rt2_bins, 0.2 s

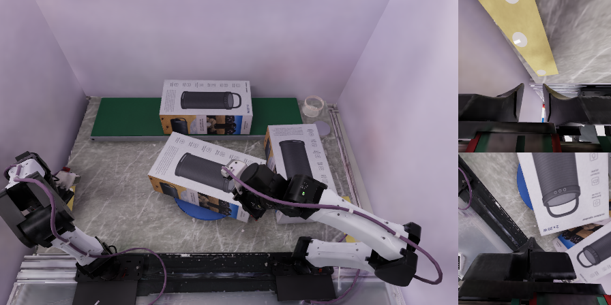R 121 -109 207, 36 45 -82, 78 -62 0, 0. L 154 521 57, -11 19 -98, -33 -93 -14, 45. Camera -184 -18 956, 55 -6 -83, -4 -100 5

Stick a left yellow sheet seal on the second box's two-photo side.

0 137 113 129 124 130 117 210 126 127 121 125 133 128 123
